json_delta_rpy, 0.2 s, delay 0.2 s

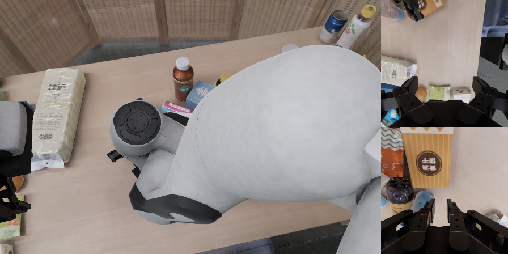R 455 97 112, 32 18 -93, -48 88 0, 19. L 332 252 324, 1 2 -100, -100 -1 -1, 85. Camera 150 -1 770, 44 -9 -89, -21 -98 0

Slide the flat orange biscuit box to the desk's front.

{"right": {"position": {"x": 0.9, "y": 1.9, "z": -5.0}}}
